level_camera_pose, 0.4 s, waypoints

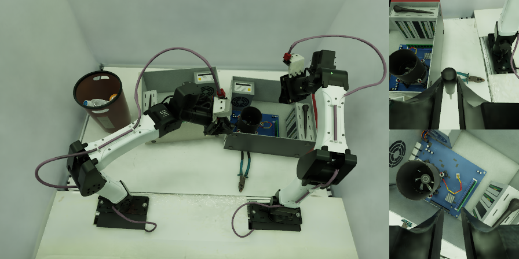R 343 710 531, -28 80 53, 91 5 41, 24. L 121 670 374, 96 28 -8, -9 2 -100, 17. Camera 990, 0 88 48, 100 0 0
R586678383472580553591505541024 L530667344596528492491502400017

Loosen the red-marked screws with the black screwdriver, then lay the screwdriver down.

L540660358599512488487506401000
